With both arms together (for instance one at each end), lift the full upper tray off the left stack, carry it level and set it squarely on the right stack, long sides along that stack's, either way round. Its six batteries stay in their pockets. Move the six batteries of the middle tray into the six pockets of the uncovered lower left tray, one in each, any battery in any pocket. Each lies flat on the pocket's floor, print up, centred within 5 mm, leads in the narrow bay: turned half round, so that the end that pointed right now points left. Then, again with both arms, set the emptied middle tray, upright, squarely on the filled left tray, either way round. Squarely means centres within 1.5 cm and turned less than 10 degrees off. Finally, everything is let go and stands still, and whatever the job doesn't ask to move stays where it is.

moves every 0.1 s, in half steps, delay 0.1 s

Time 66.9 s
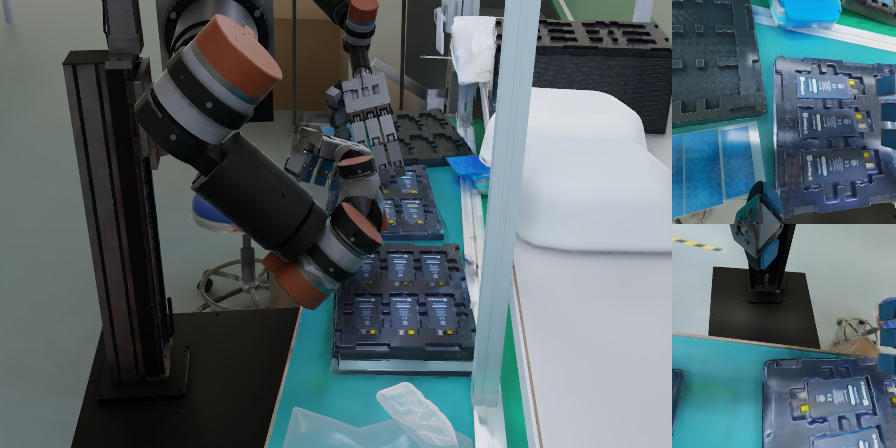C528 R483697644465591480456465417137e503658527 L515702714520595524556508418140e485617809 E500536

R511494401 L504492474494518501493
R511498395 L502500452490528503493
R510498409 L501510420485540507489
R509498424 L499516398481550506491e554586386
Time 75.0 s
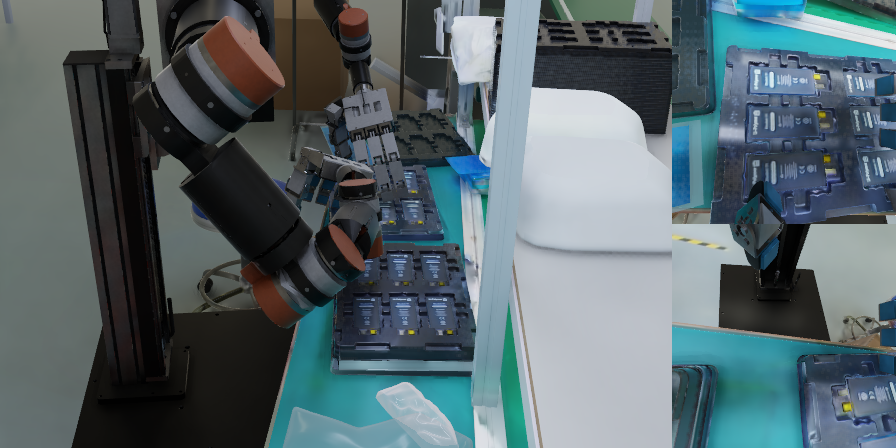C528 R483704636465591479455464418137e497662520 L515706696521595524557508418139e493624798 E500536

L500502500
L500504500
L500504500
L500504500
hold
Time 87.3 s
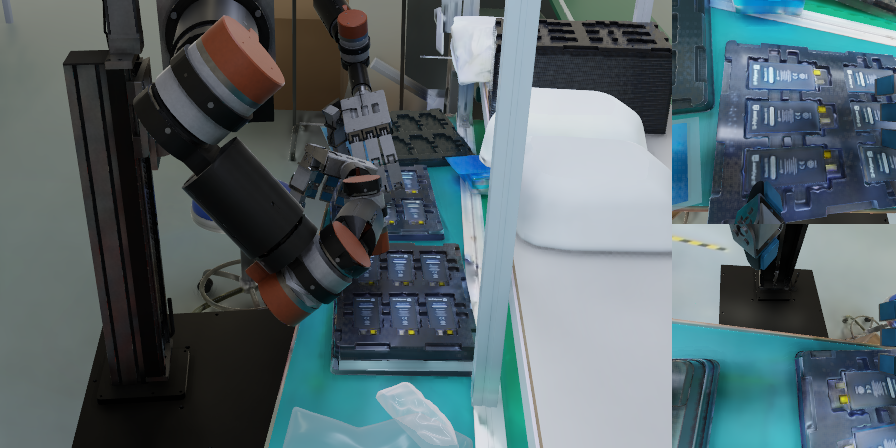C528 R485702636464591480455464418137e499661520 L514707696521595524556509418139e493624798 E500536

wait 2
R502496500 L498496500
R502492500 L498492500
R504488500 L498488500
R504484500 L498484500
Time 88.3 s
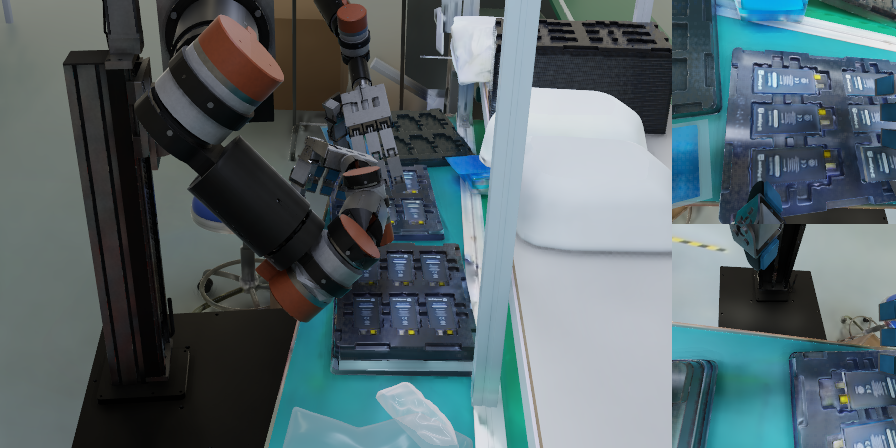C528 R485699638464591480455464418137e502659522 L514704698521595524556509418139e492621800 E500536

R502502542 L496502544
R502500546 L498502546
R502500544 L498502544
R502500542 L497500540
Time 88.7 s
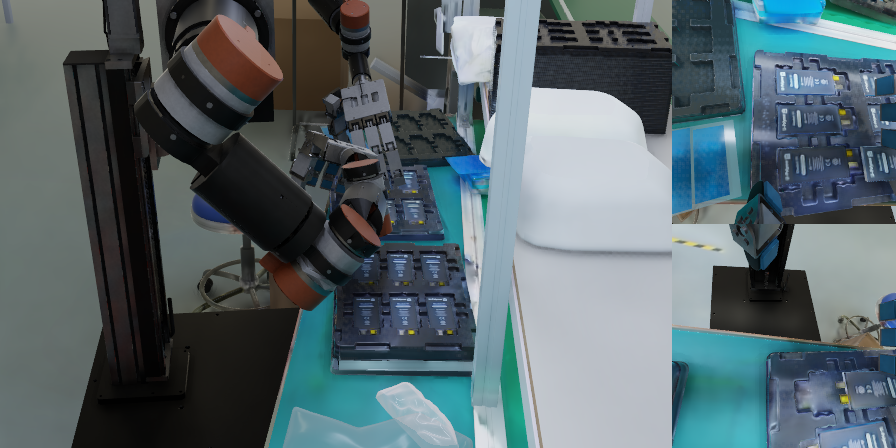C528 R485699647464591480455464419137e503659530 L514704707521595524556508418139e487622806 E500536

R501500530 L495500530
R500500520 L496500520
R503504510 L497506510
R504510502 L498510502
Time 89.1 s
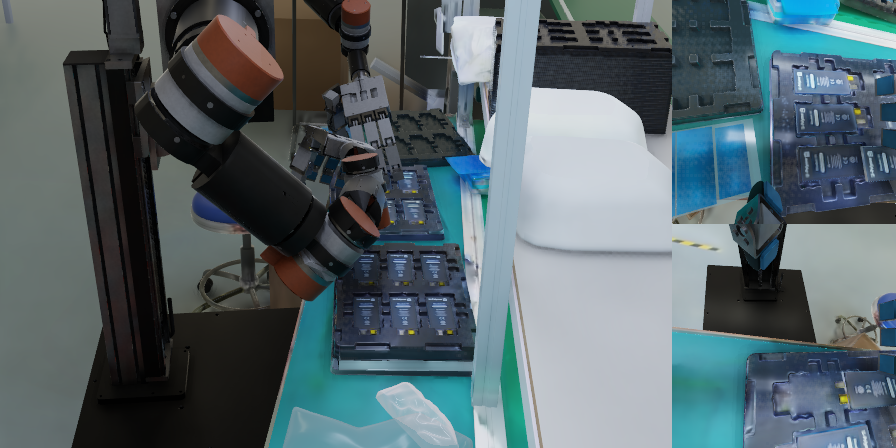C528 R485699653464591479455464418137e502659536 L514705713521595524556509418140e483622810 E500536

R502510500 L498508500
R502506500 L498506500
R494502501 L506504499
R486500501 L514500499
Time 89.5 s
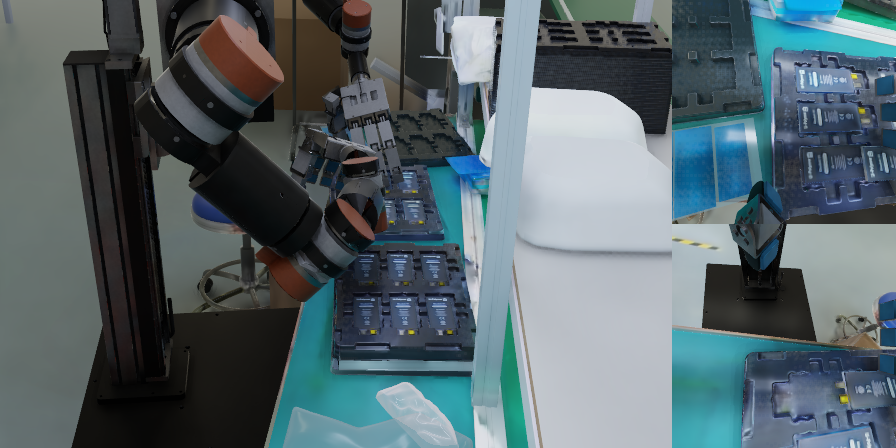C528 R485701653464591480455464418137e501660536 L514706713520595524556509418140e482623810 E500536

R489494493 L512494499
R495486488 L506490501
R501484468 L504486502
R502484450 L504482502
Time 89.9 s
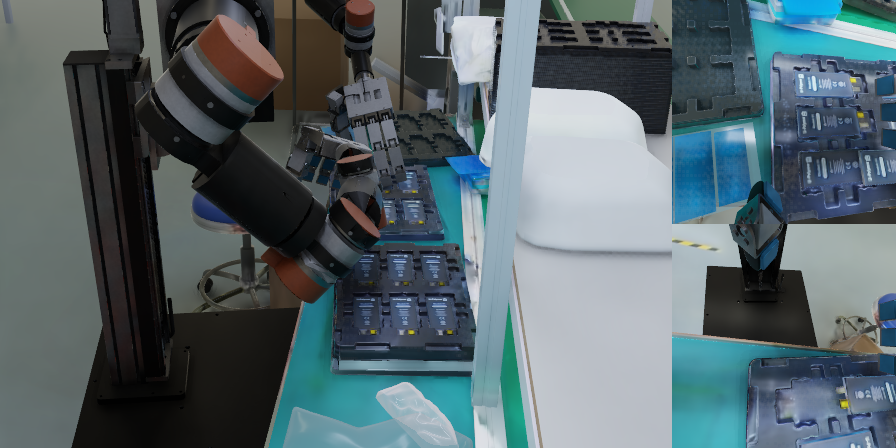C528 R483699651464591480454464419137e503659533 L516705713520595524556509418140e483622809 E500536

R504488426 L504480498500504500500
R506492406 L504482496498506500500
R509496396 L504492472494516501494
R511500395500502500500 L502500452490528503494
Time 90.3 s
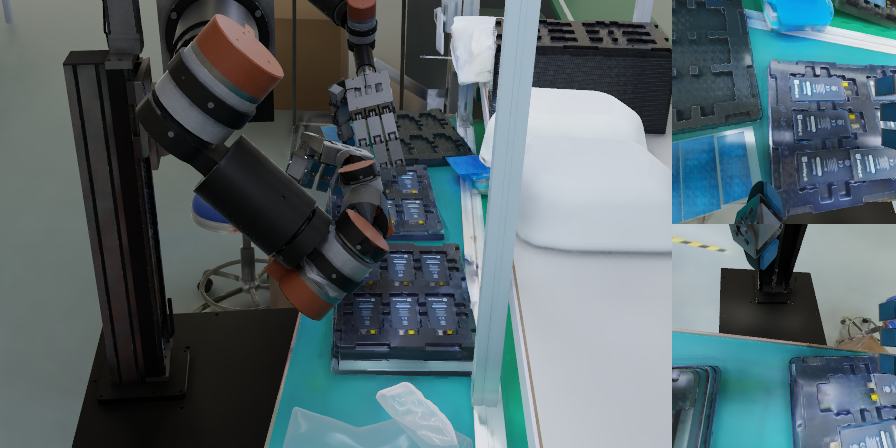C528 R484696634465591480455464418137e504656518 L516701712521595522552508415139e485622807 E500536

R508500408 L501508420486540505488
R507500422 L499514398481550508491
R505500444 L497514399481548508493
R503500464 L498512407483542507495
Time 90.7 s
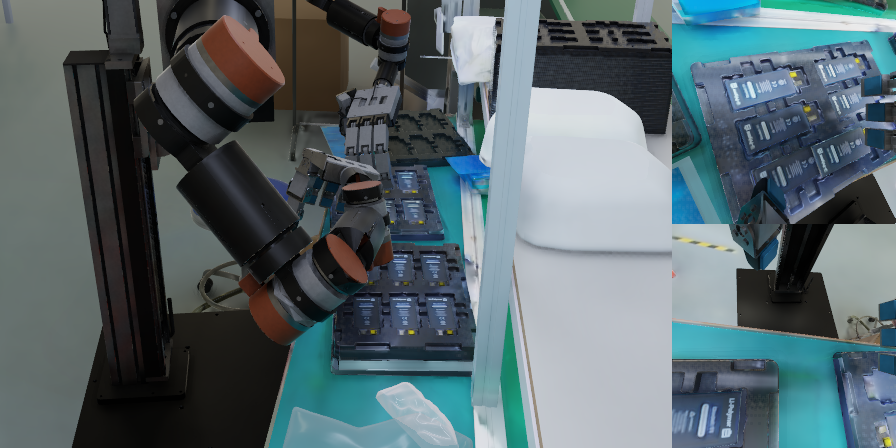C528 R485696616465592480454465418137e496656501 L516704695521598504522500402120e495632789 E500536

R501500484 L500508434490528505494
L498504454494518503500
L500504478496508502500
Re492506499 L501498490
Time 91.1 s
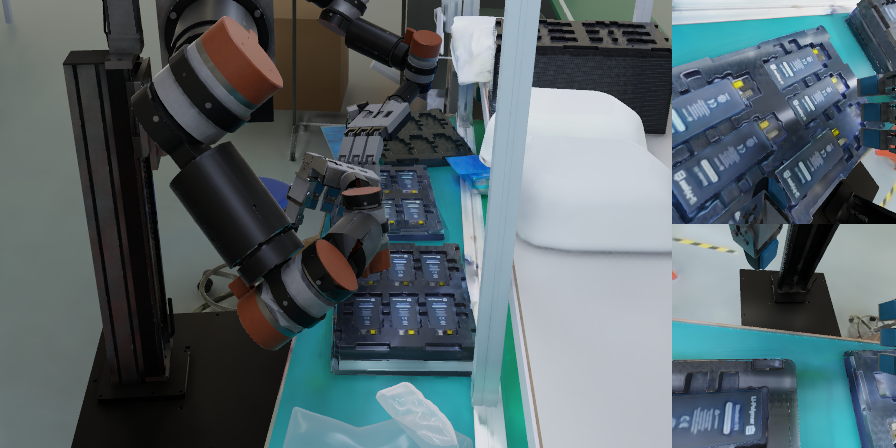C528 R485696612465591480453464419137e493656497 L516706683518598493502493400113e502637767 E500536

Re492506499 L500500500
hold
hold
hold
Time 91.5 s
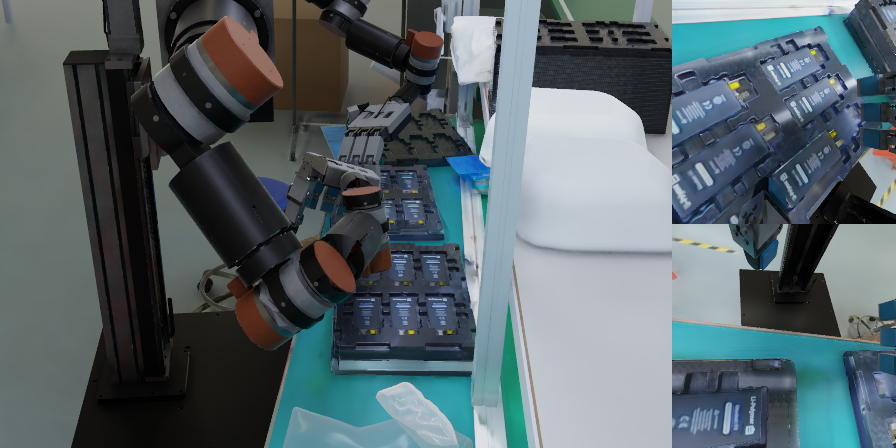C528 R485696612465591480454464419137e493657497 L516705682517598493502492400113e502637765 E500536

hold
L500506502502500498500
L500512502
L498516504502498498500
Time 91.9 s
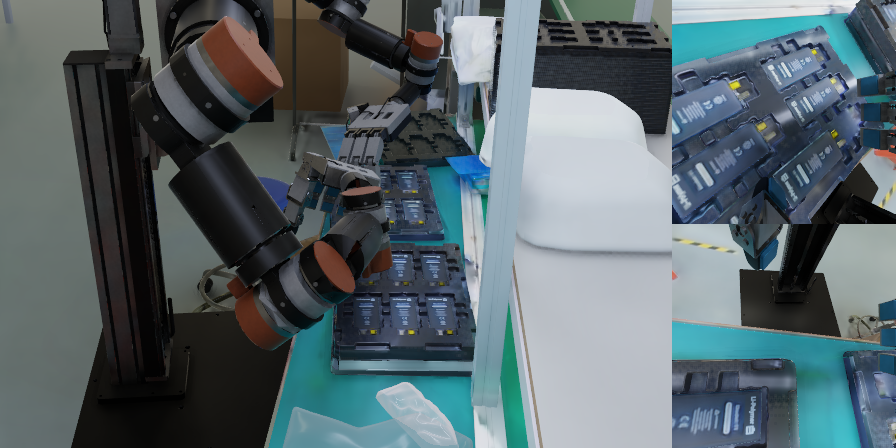C528 R485696612465591480454464419137e492657497 L516706682518598494502493400113e502637765 E500536

L498516502
L498516502
L500514500
L500508500500500500484
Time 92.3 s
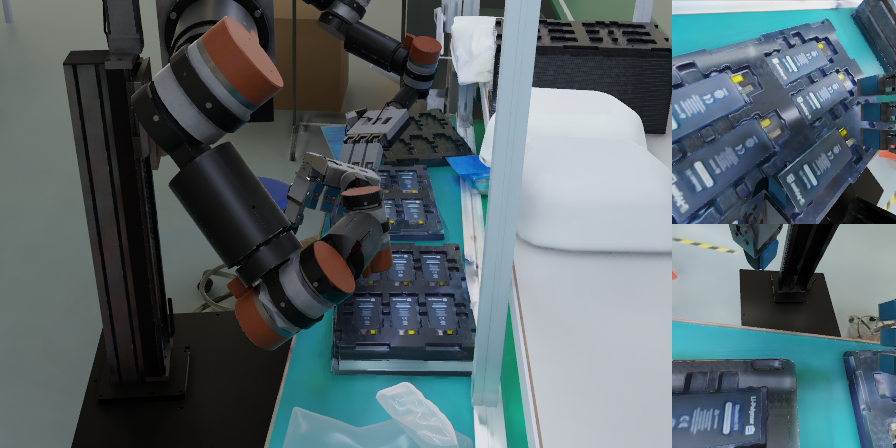C528 R485696612465591480454464419137e492657497 L516710683519598495503494400113e501638765 E500536

L500504500500500500484
L500502500500500500488
L500502500500500500485
hold
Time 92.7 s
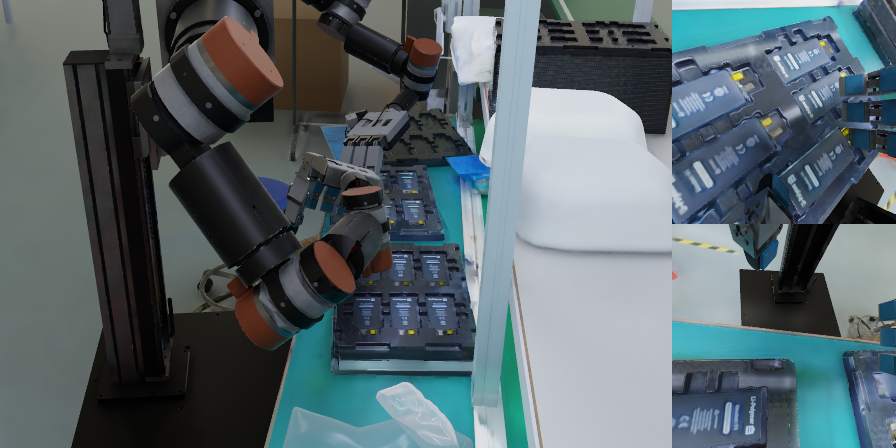C528 R485696612465591480454464419137e492657497 L516710683518598495503494400082e501639764 E500536

hold
L500494500
L500488500
L500476500
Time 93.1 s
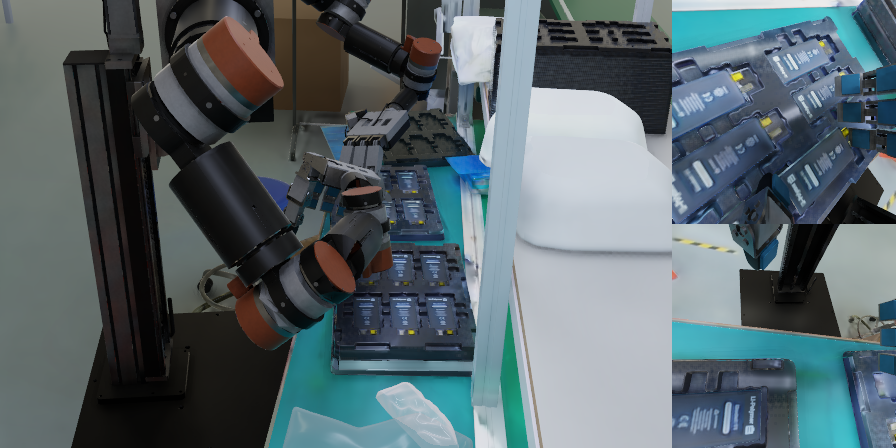C528 R485696612465591480454464419137e493657497 L516710683519598495503494400081e501638765 E500536

L500468500
L502482502
L502496502
hold
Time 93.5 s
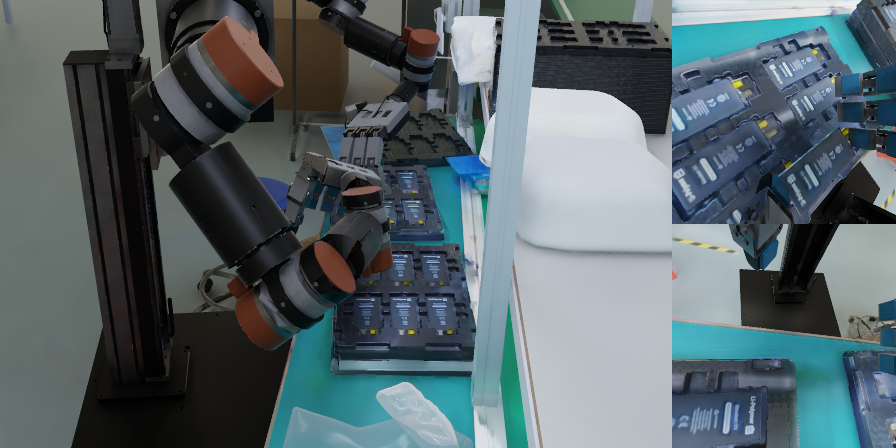C528 R485696612465591480454464419137e493657497 L516705683519598494503494400081e501637768 E500536

hold
L503496490500492500500
L505492482500486500500
L511492469498474500500
L518490453498460500500
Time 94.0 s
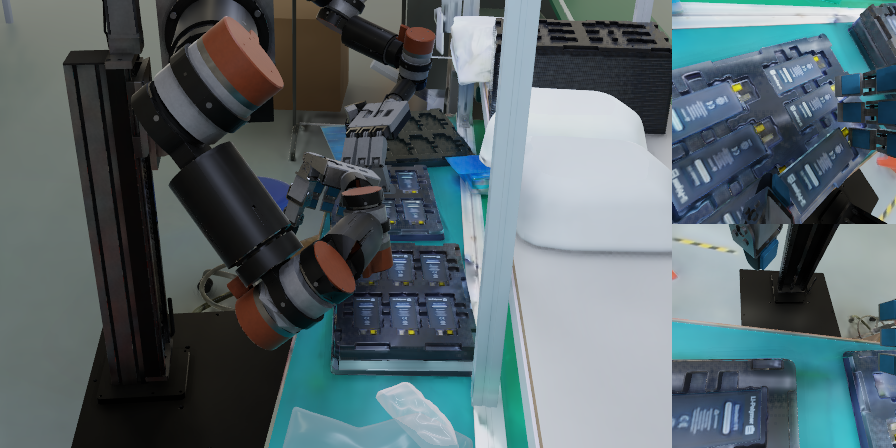C528 R485696612465591480454464419137e492657497 L517704679519598496512493401081e500637771 E500536

L524490448498446502500
L531490444496438502500
L532490458496436500500
L533490471496434500500
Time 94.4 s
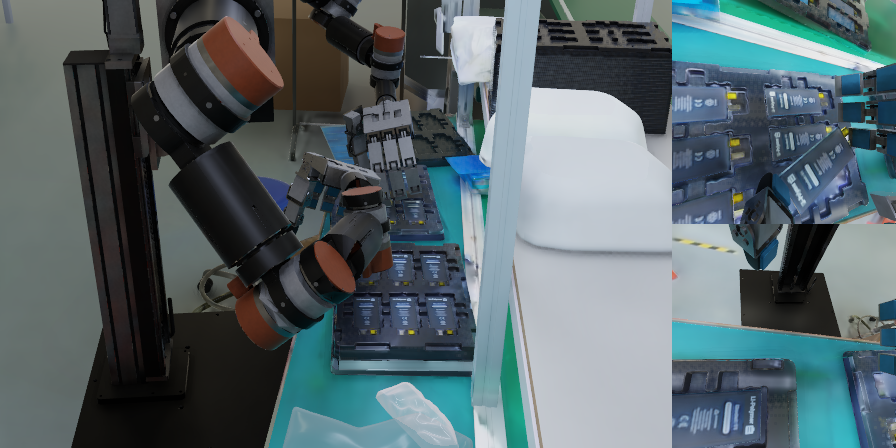C528 R485696612465591480454464419137e493657497 L524702668519598502553491415081e496640779 E500536

L529490490496434500500
L526490504496436500500
L524492524498436500500
L519490536498434500500
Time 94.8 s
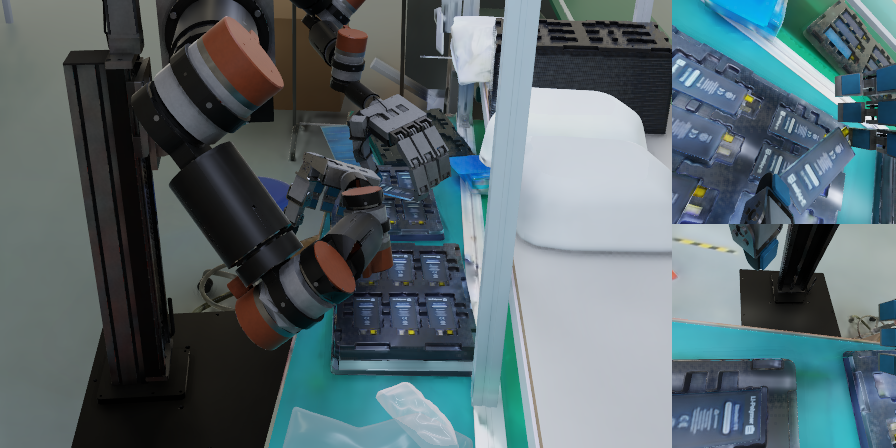C528 R485696612465591480454464419137e493657497 L532699668518598509587489452081e490646781 E500536

L518492552498434500500
L517494564498434500500e452554470
L520498576498434502500e461544465
L523498582498434500500
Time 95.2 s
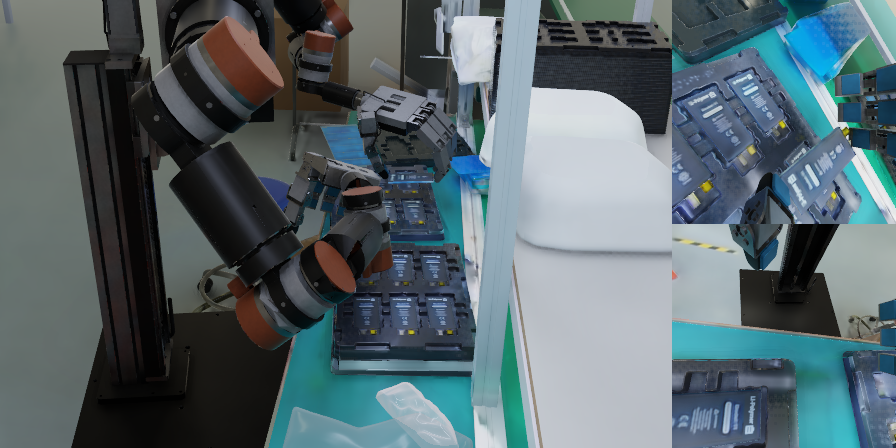C528 R485696613465591480454464419137e493657498 L538697681512598517599487502081e480657776 E500536

L522500594498434500500
L518504600498434502500e475526458
L511508603498432502500e488516457
L505508603500434502500
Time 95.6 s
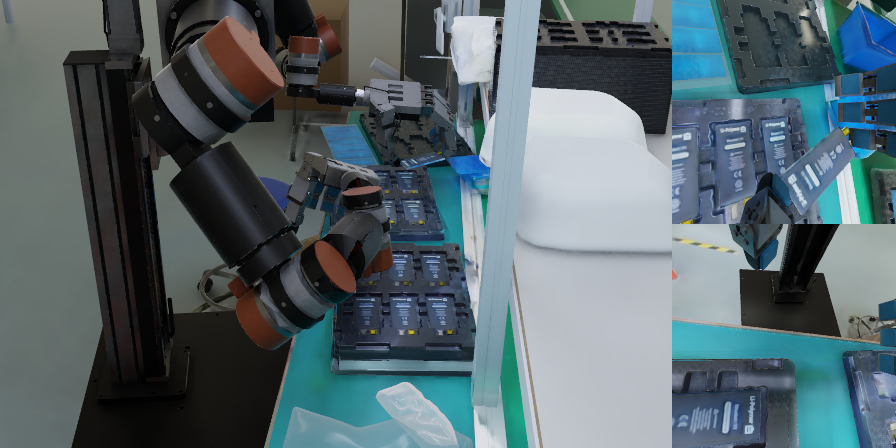C528 R486696613465591480454464419137e493657498 L543698703502598520585488551081e473665767 E500536

L499512602500434504500
L498514600498434502500
L494518592498432502500
L491520586498432504500e516494449
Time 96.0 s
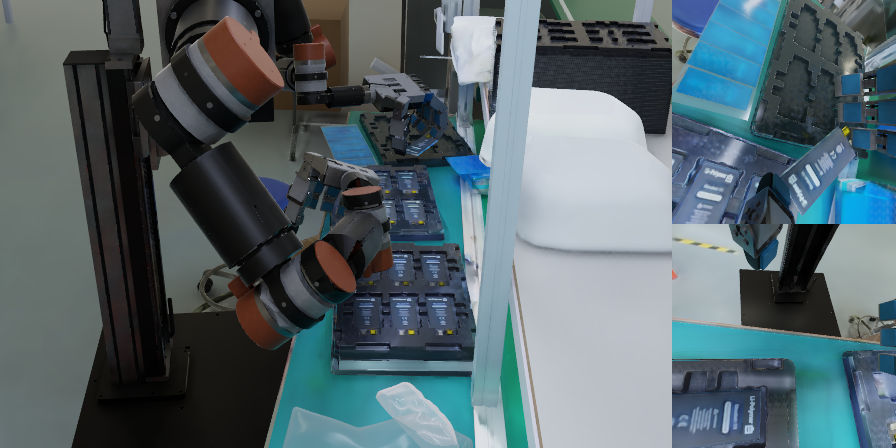C528 R486696613465591480454464419137e493657498 L543700726491598517549489586081e470667757 E500536

L480520571496434504500e523488446
L475516558496434502500
L470516544498442502500
L471512530498452502500
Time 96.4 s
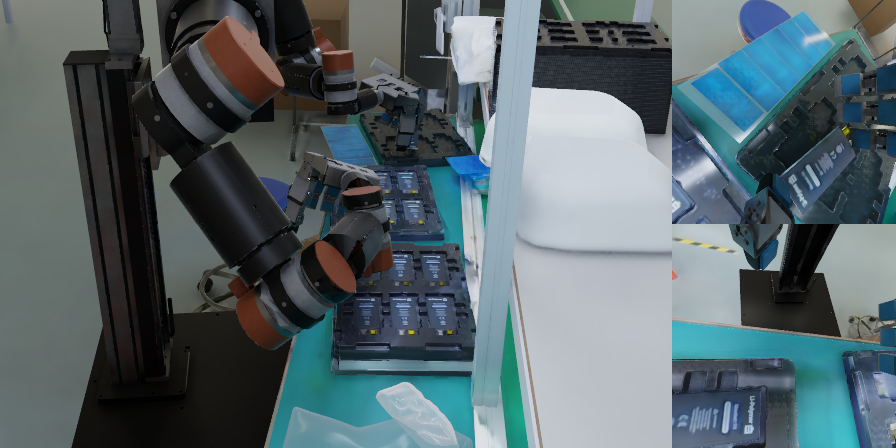C528 R486696613465591480454464419137e493657498 L538705741483598508502492600081e473666745 E500536

L479508516498466502500
L485504509498478502500
L494502503500490500500
hold
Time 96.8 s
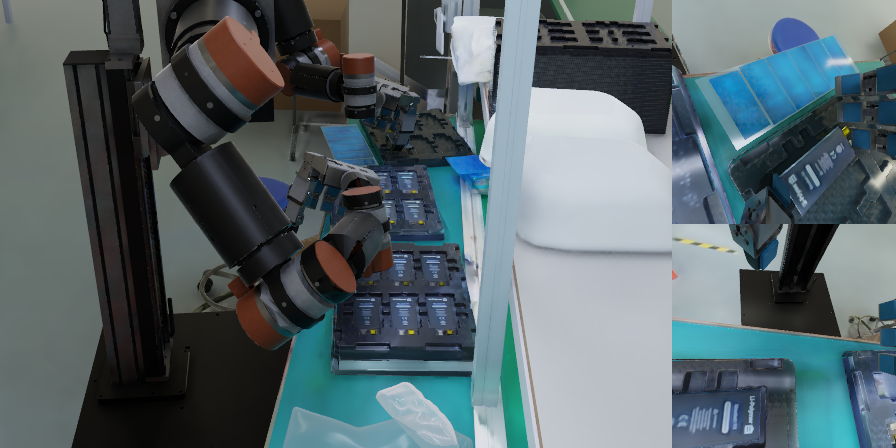C528 R486696613465591480454464419137e493657498 L534706744480598503479493598081e475663738 E500536

hold
hold
hold
L500512498
L503522494
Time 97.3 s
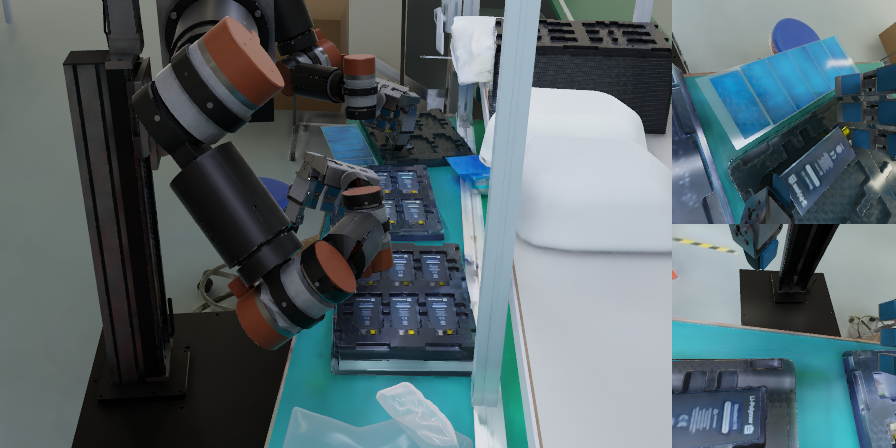C528 R486696613465591480454464419137e493657498 L534707744481598503479493597081e475663737 E500536

L500518496
L498510498
L498506500
hold
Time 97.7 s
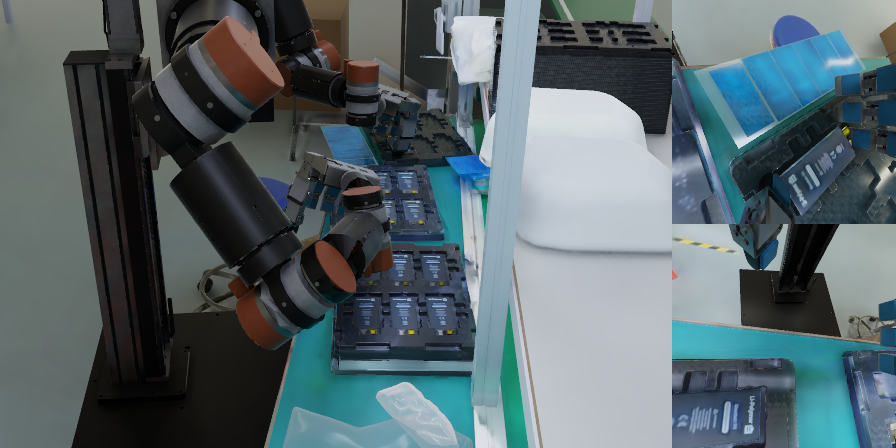C528 R486696613465591480454464419137e493657498 L534710743481598503479493597081e475663736 E500536

L500502500500500500520
L500500500500500500520
L498500500500500500507
hold
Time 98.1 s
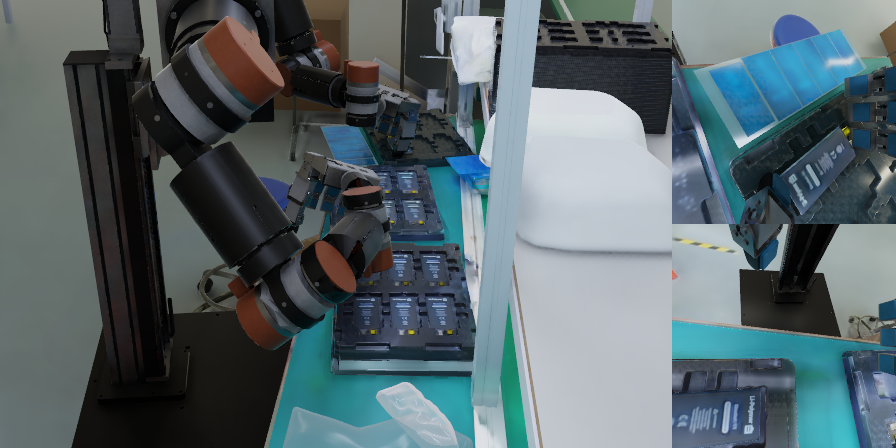C528 R486696613465591480454464419137e493657498 L534710743481598503479493597093e475663736 E500536

hold
hold
L500500500500500500514
L500498500500500500514
L500490500500500500513
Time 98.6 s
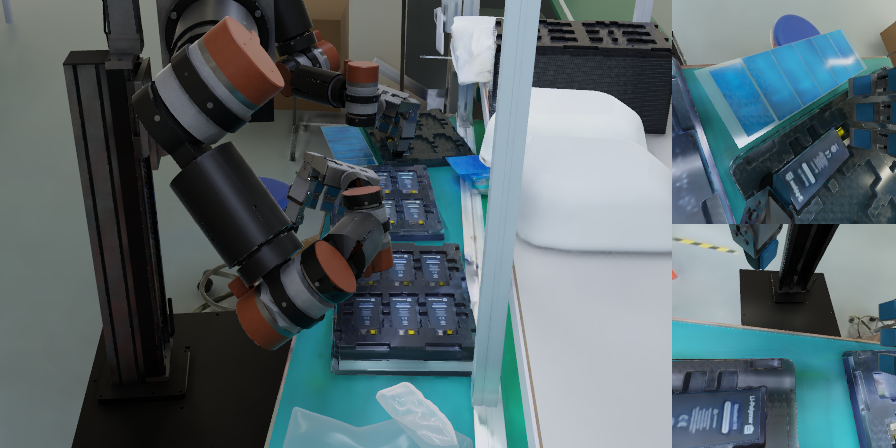C528 R486696613465591480454464419137e493657498 L534710743481598503479493597099e475663736 E500536

L500482500500500500509
L500478500
L502476500
L502486500
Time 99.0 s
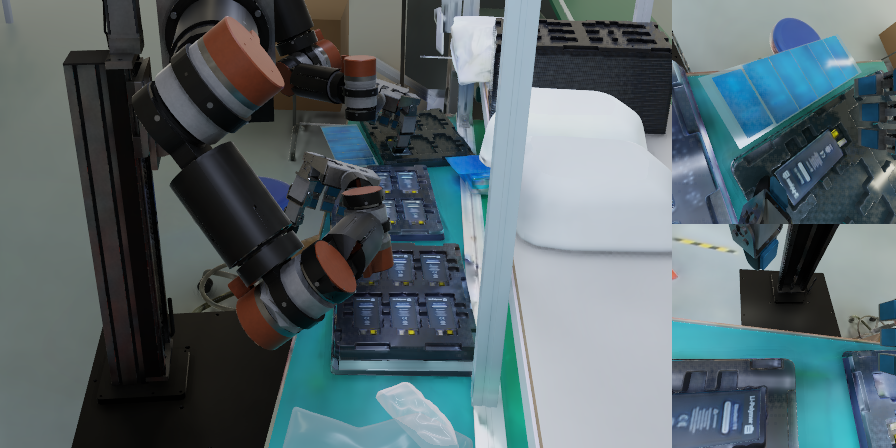C528 R486696613465591480454464419137e493657498 L534706743481598503479493597109e475663737 E500536

Le494502496
hold
hold
hold
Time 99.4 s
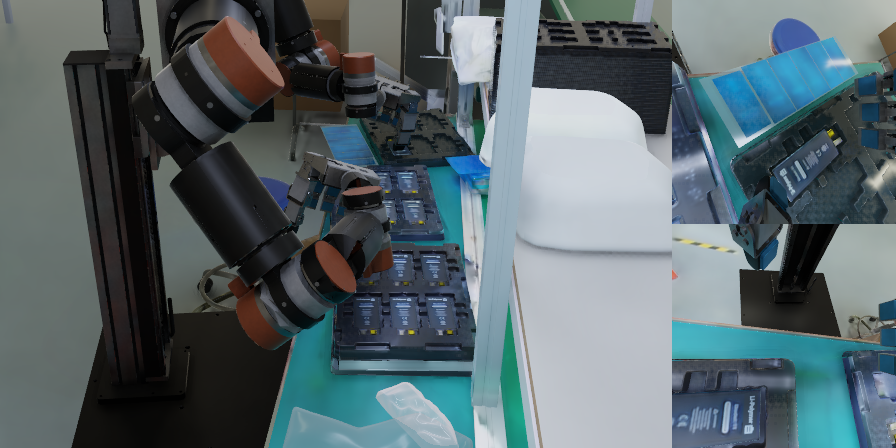C528 R486696613465591480454464419137e493657498 L534705743481598503479493597110e475663737 E500536

hold
L507494491500506500500
L513490483500512500500
L524484456500528500500
L534482431500540500500
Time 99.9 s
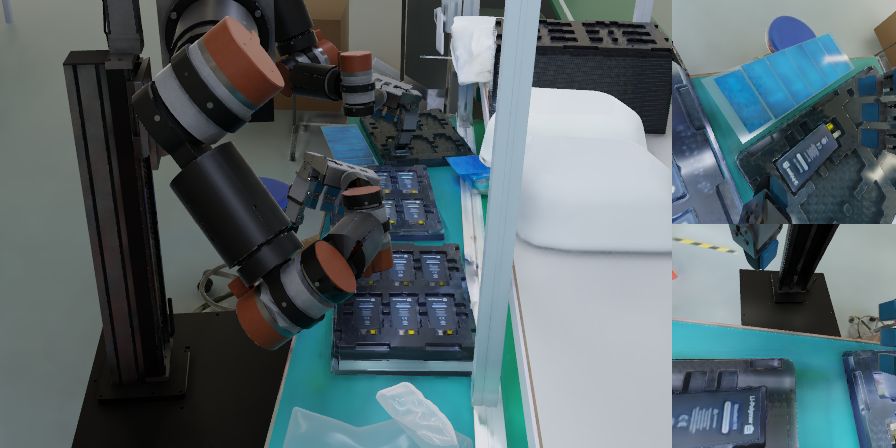C528 R486696613465591480454464419137e493657498 L536703740481598504487493599110e475663736 E500536

L537482397500550500500
L539482371500558500500
L529484356500560500500
L519486347500560500500
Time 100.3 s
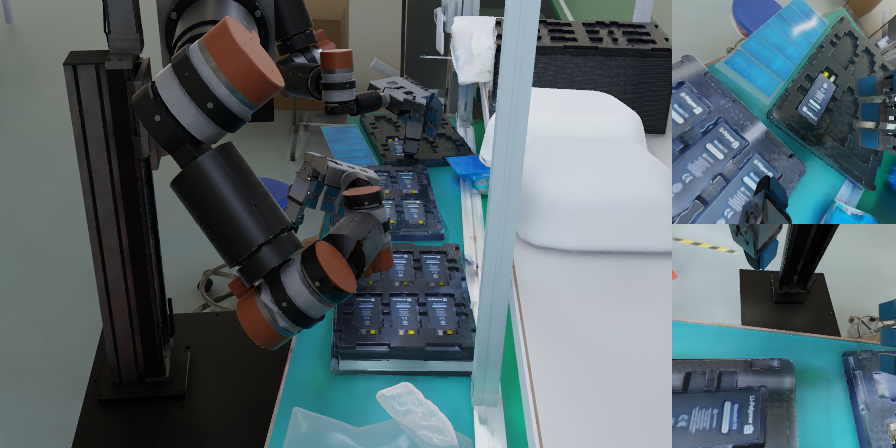C528 R486696613465591480454464419137e493657498 L544700716484598512526493596110e474662733 E500536

L509488352500564502500e515486491
L504488362500566502500e521490508
Re490506501 L501488392500566500500
Re490508501 L495492415500568502500
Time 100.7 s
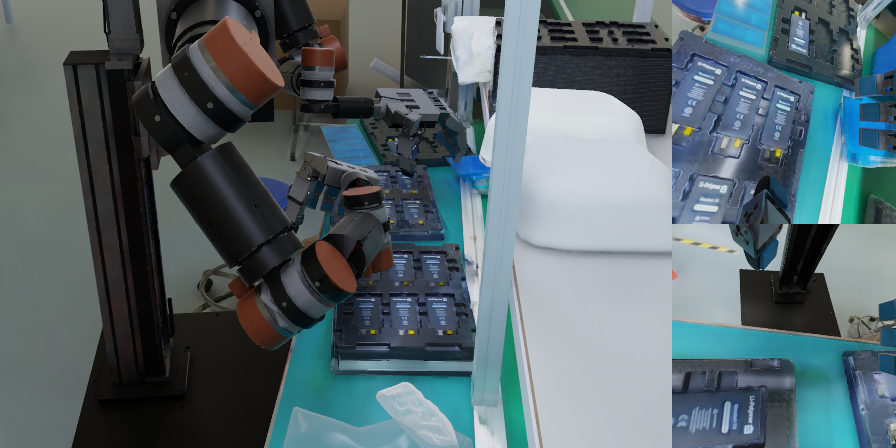C528 R485696613465591480454464419137e493657498 L546697686490598518569494573110e477660734 E500536

R499498512 L492496455502570504500
R496500524 L487498489502568504500
R492500546 L484500527502566504510
R491498563 L479502554504568504510
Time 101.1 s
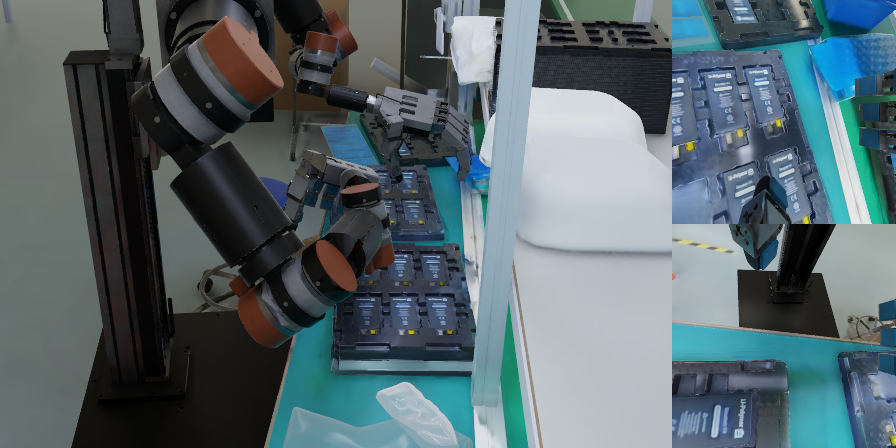C528 R485696616464591480453464419137e494658501 L543697676497598522596497527113e484657756 E500536

R487498581 L475504582506568502512e545386686
R484498597 L474506600506566502509e524362675
R484496603 L469508614508566503511
R483496605 L460508621510566503508
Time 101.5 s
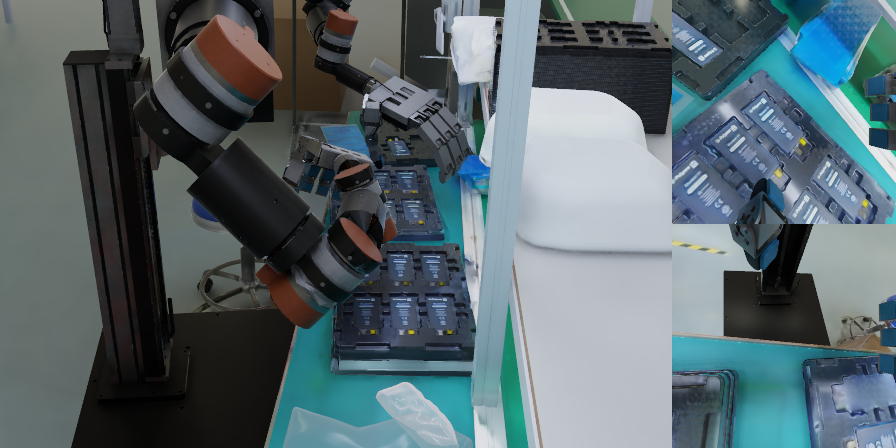C528 R482696634464591480453464419137e503657517 L536698692506597523597500474127e490636792 E500536

R488498603 L450510622512566503509
R492500600 L444512620512566503507
R499500584 L450514600510554501506
R502502568 L455514579508544501500
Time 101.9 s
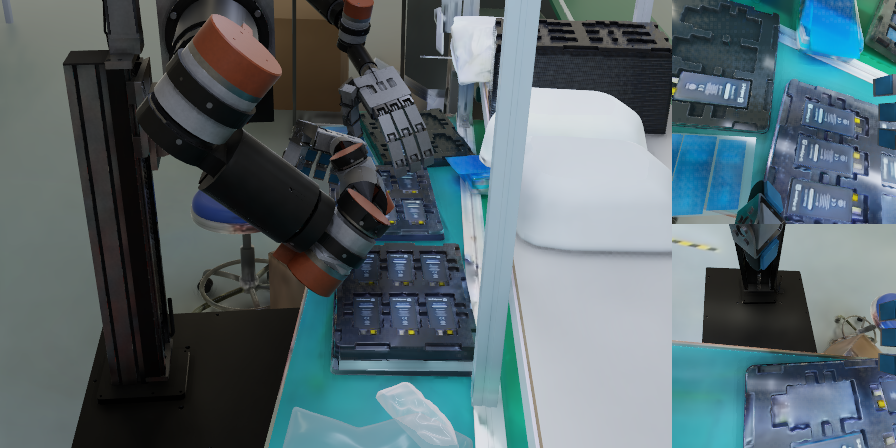C528 R481697655465592480453464419137e506656538 L523700716516596524572506431137e481619812 E500536

R504502547 L466512549504530500500
R506502529 L479510530502516500500
R503500514 L489506513502508500500
R497498506
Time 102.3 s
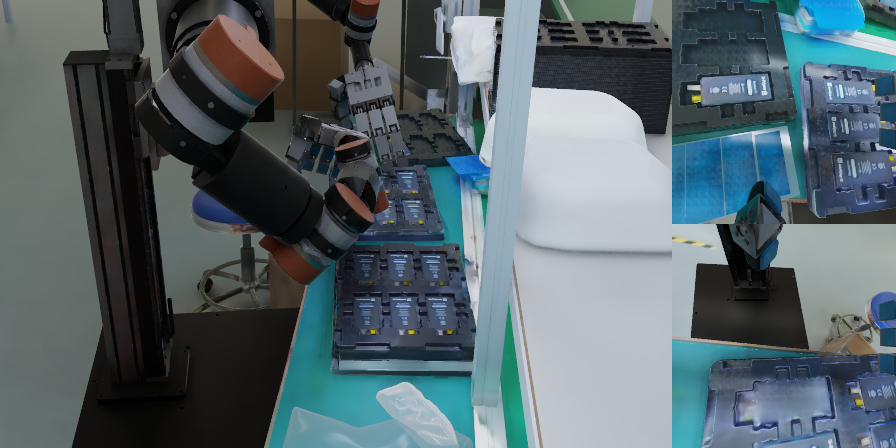C528 R483698664466592480454465419137e501658547 L517702726520595524557508418139e477617816 E500536

hold
R498496502
R498496502
hold
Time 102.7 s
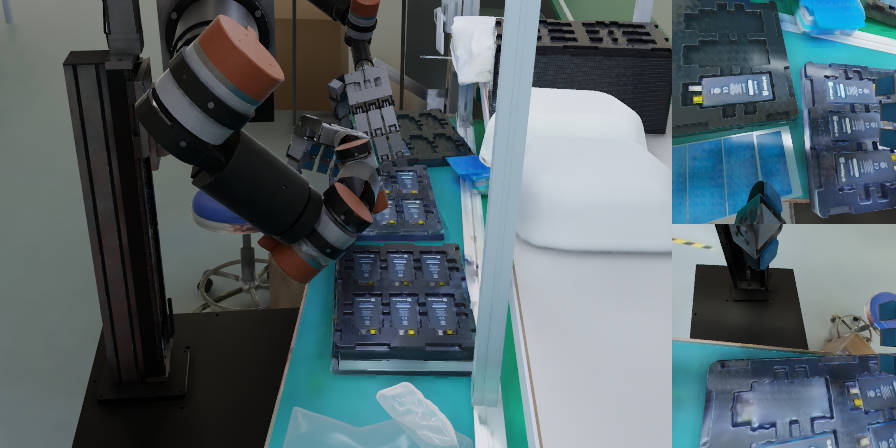C528 R483698664465592480454465419137e500658547 L517703726520595524557508418139e477617816 E500536

hold
hold
hold
R500506502 L498506498
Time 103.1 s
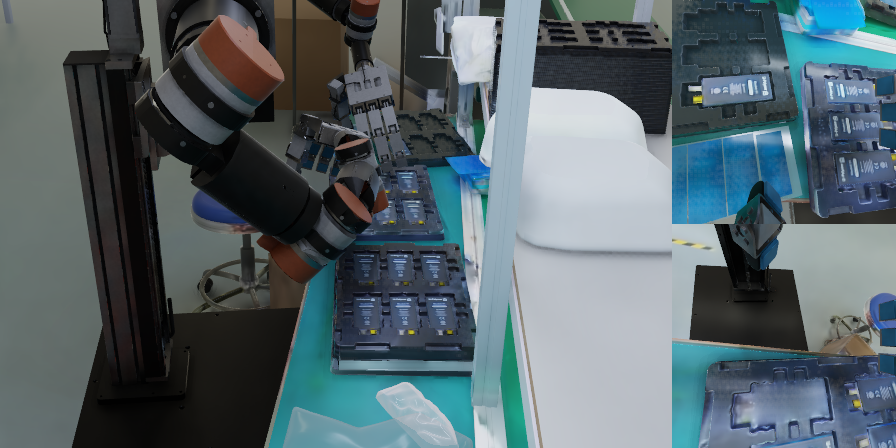C528 R483698664465591480454464419137e500659548 L517703726520595524557508418139e477617815 E500536

R501512506 L496512498
R501512510 L496516498500502502500
R501512510502502502500 L498516496
R501514506 L498516498
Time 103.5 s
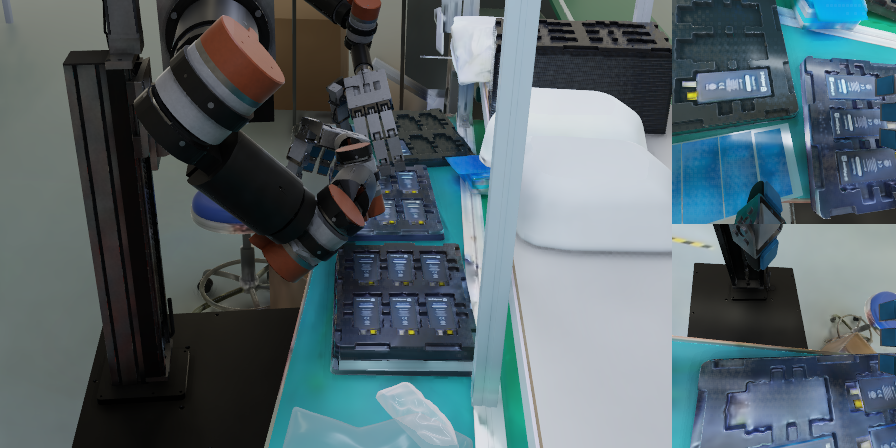C528 R483700666465592480454465419137e497660549 L516705726520595524556509418139e477619815 E500536

R500518502 L496518500
R502514500 L496516500
R504508500e500500502 L496510500
R506504501e506496501 L496504500
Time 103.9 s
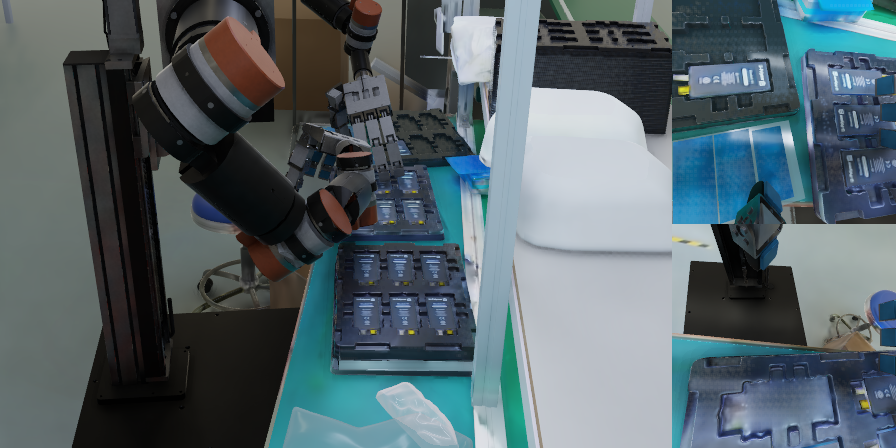C528 R484703666464591481453465419137e493663550 L515708726520595524556509418139e478621814 E500536

R506502499 L494502499
R508500499 L492502501
R508500501 L490502501
L494500499
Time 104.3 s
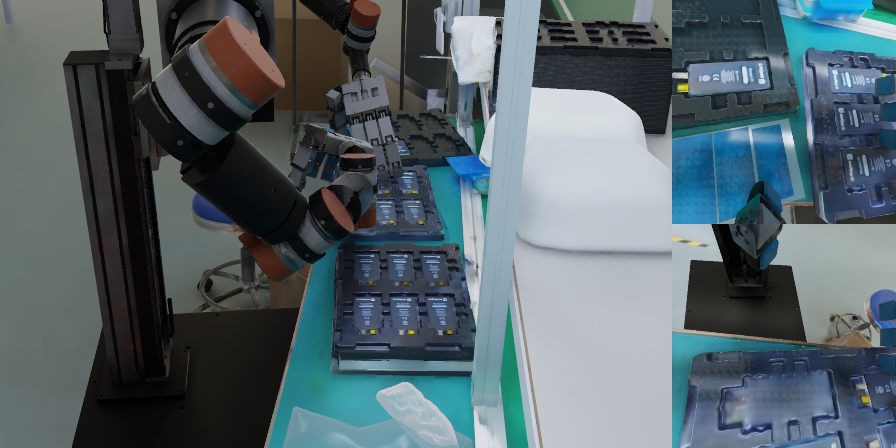C528 R485704666464591481454465419137e493662550 L515709725521595524556508418139e477621814 E500536

L496500500
L496502502
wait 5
R502498500 L496498500
R502494500 L496494500
R502492500 L496492500
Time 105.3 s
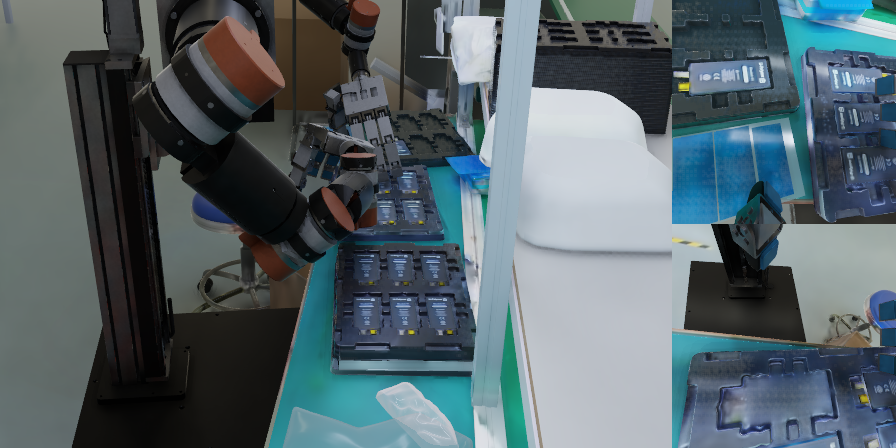C528 R485703666464591481454465419137e494662550 L514708725521595524556508418139e477621814 E500536

R502492498 L498492500
R502496498 L498496500
hold
hold
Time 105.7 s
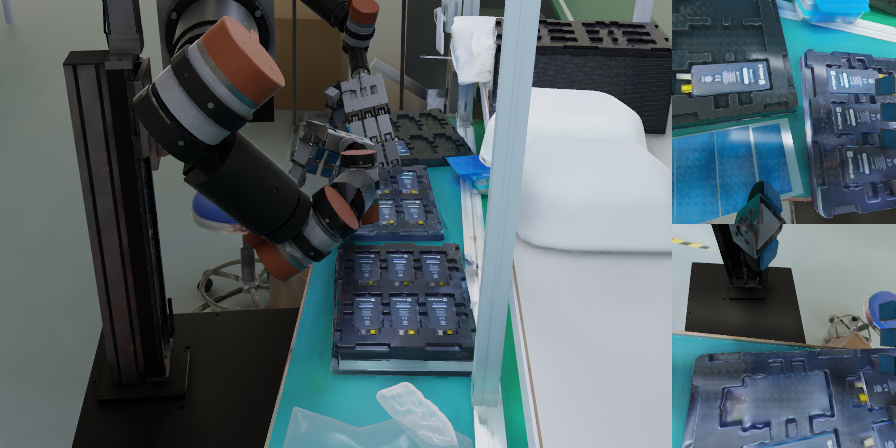C528 R485702666464591481454465419137e495661550 L514707725521595524556508418139e477620815 E500536

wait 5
R504498500 L498498502
R504496500 L498494502
R502488500 L496488500
R502484500 L496484500
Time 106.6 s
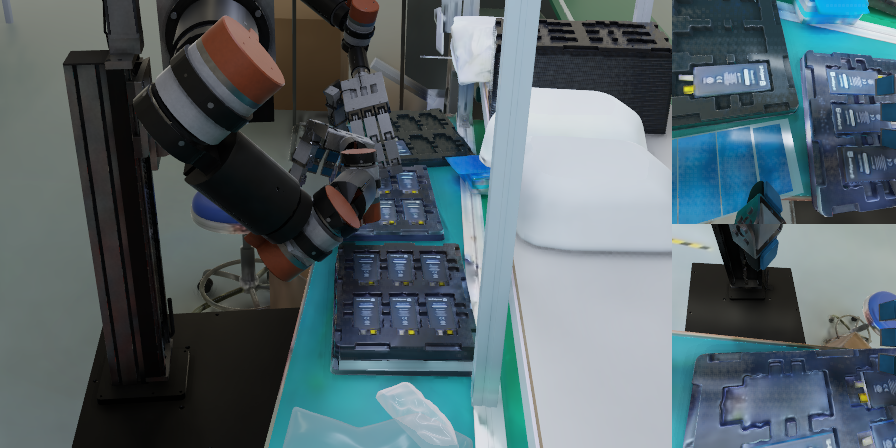C528 R485701666463591481454464419137e496661550 L514706726521595524556508418139e477620815 E500536

R503492494 L499490494
R503498488 L499496488
R504500476 L498500478
R503502468 L499500470
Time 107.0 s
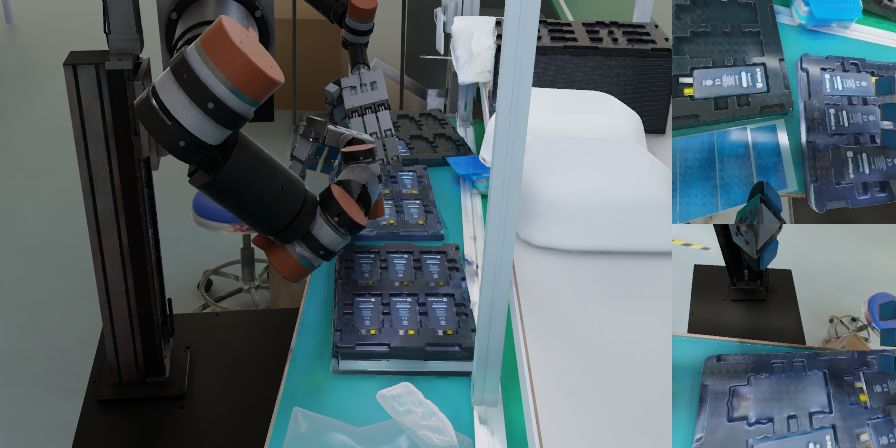C528 R485699664464591481454465419137e499660547 L514704724520595524556509418139e478618815 E500536

R503504460 L497500460
R504502456e518496455 L498500456
R504502454e516494453 L498500456
R504504454 L498500456
